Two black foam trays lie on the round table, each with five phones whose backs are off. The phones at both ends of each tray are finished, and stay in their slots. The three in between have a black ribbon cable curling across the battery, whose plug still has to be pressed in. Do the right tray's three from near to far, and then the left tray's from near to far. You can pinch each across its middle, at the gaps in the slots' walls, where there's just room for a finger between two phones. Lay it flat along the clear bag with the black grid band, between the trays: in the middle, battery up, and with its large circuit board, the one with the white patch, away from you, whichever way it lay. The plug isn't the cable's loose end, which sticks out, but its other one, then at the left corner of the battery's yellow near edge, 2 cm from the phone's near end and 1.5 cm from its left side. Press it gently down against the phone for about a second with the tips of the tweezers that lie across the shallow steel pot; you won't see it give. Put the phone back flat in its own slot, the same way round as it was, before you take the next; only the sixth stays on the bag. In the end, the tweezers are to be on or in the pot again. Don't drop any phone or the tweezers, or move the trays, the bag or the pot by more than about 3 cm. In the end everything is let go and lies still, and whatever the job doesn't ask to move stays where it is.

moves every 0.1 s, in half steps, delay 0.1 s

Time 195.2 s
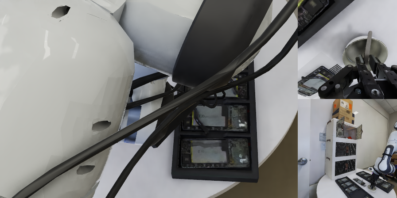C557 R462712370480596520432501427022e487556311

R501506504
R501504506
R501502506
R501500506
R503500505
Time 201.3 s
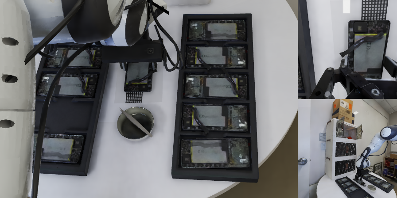C557 R465718414501600501400501505071e456572331

R500498498500500498478
R500498498500500498478
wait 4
R502484498
R502468498
R499436496500504500490
R500408492
R490406482498518500490
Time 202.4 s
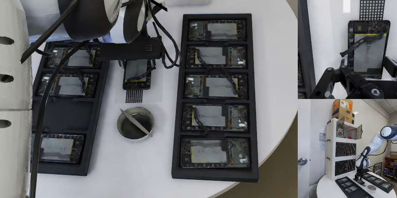C557 R465715415502600501400501505071e455570330

R477416470498528500490
R462444457498540500490
R449468448498550500490
R444486443498556500490
R443492447502558500490
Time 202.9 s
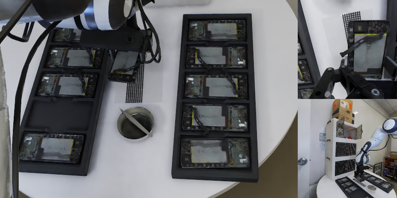C557 R459704411501600499403501525071e451560327

R446492451504560499490
R448490452503560497490
R451488454503560497490
R451486456504560499490
R452486457504560499490
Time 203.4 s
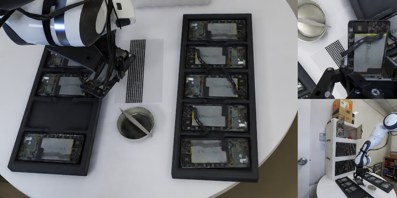C557 R447704402502600497418503557071e441555324

R452486457504560499490
R452486457506560499490
R451486456506560499490
R451488456506560499490
R451488456504562499490
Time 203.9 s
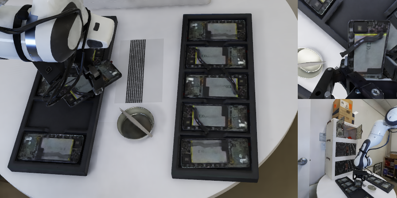C557 R437704395501600497444503583071e432552321

R452488457504562499490
R452486459504560499490
R452486459503560497490
R452486459505560497490
R454492461506558499490
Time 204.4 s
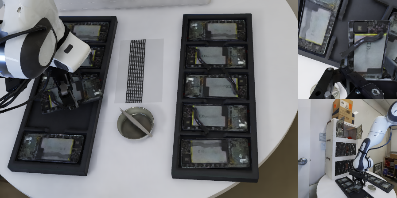C557 R426704387501600496478504597071e423550317

R457498464506552499490
R474498475504538499490
R489506486504528499490
R497512495504522499490
R502518500506518499490
